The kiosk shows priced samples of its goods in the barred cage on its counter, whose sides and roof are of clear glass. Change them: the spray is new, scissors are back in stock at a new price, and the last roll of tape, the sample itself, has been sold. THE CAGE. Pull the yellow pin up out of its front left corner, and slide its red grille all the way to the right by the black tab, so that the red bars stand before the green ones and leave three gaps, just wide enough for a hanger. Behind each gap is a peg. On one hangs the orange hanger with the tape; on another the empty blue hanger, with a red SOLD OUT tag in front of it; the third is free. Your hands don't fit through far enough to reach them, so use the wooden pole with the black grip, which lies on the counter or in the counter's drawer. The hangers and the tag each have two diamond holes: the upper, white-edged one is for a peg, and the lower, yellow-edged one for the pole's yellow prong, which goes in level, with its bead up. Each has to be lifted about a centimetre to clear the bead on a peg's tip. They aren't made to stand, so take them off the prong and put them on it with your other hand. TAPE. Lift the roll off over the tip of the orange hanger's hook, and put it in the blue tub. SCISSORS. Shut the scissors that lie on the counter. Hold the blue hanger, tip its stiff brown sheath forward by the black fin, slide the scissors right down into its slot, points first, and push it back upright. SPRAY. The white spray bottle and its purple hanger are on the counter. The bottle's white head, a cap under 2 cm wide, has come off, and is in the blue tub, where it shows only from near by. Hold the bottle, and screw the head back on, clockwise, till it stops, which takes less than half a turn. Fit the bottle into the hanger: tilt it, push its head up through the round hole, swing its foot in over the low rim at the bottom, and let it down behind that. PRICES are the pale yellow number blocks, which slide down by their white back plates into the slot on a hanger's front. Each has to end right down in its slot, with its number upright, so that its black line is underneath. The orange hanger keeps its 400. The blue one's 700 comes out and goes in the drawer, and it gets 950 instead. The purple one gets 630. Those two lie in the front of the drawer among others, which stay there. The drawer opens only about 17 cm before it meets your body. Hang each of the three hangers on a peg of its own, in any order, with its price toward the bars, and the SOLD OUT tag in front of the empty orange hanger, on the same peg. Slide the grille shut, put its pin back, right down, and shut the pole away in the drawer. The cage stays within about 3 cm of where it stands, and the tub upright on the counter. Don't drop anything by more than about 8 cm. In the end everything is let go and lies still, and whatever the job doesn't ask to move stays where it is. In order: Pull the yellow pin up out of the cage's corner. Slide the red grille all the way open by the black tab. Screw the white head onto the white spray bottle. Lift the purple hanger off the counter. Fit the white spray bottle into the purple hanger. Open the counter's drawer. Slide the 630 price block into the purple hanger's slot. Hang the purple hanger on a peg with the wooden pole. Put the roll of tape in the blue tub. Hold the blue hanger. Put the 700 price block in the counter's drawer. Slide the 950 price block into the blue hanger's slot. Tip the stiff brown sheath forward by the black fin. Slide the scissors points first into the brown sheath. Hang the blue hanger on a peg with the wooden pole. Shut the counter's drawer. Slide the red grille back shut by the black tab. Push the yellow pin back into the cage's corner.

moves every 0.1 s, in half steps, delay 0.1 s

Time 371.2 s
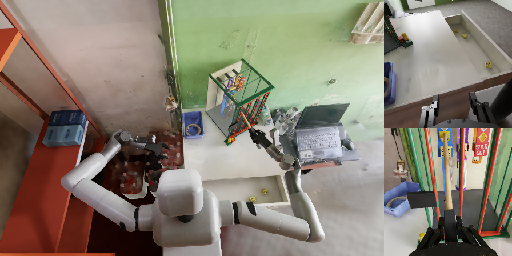C559 R583761406448514584585501552018e617739271 L463775374589542485483500401051e373717315

R496498508
R496496508
R497496510
R497498510
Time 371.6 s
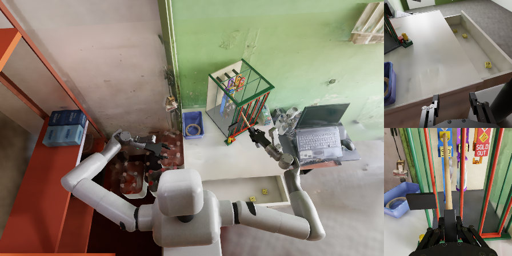C559 R582761407448514584585501552018e617738273 L463775374589542485483500401051e373717315

R496498508
R496498508
R497496510
R497496510
